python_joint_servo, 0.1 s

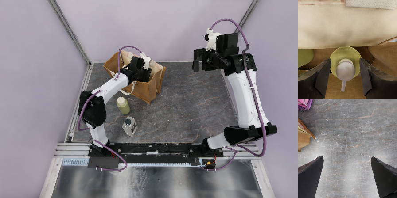R joints 8 88 110 -62 0 0, 374 -246 355, 76 13 -64, 17 -99 0, 86. L joints -28 108 91 -26 -1 1, 449 66 164, 64 -35 -68, -47 -88 0, 53. Camera -114 19 864, 49 2 -87, 0 -100 -2
right.servo_j([0.148, 1.527, 1.924, -1.087, -0.005, -0.001])
right.gripper.move(0.086)
left.servo_j([-0.493, 1.889, 1.585, -0.447, -0.013, 0.009])
left.gripper.move(0.053)

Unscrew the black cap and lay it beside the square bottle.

left.servo_j([-0.494, 1.902, 1.575, -0.486, -0.018, 0.012])
left.gripper.move(0.054)
